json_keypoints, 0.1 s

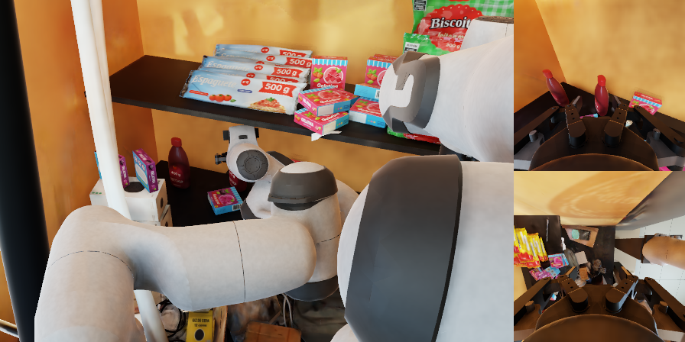R 332 -215 771, 0 0 -100, -100 0 0, 85. L 741 328 553, 77 45 -46, 50 -87 -1, 62. Camera -328 -134 1264, 78 29 -55, 35 -94 0
{"right": {"points": [332.6, -214.6, 891.4, 384.6, -215.3, 771.2, 279.7, -215.0, 771.5]}, "left": {"points": [649.2, 274.6, 608.4, 761.6, 292.7, 552.5, 720.8, 363.4, 553.1]}}

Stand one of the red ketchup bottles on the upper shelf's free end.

{"left": {"points": [658.3, 274.9, 609.7, 772.5, 293.6, 557.9, 731.7, 364.6, 558.2]}}
